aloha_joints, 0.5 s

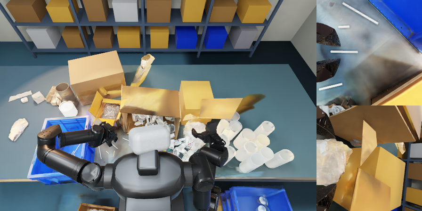R joints 18 -8 -28 -154 19 70 59, 385 -342 216, 81 19 -56, 26 -96 5, 92. L joints 87 113 55 -125 166 -23 59, 344 273 51, 4 4 -100, 75 -66 0, 25. Camera -189 -20 1315, 56 -3 -82, -3 -100 2
[1.525, 1.970, 0.963, -2.173, 2.894, -0.402, 1.038, 0.27, 0.311, -0.134, -0.484, -2.684, 0.332, 1.215, 1.032, 1.00]

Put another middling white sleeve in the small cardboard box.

[1.621, 2.013, 0.981, -2.106, 2.869, -0.405, 0.983, 0.28, 0.311, -0.134, -0.484, -2.684, 0.332, 1.215, 1.032, 1.00]
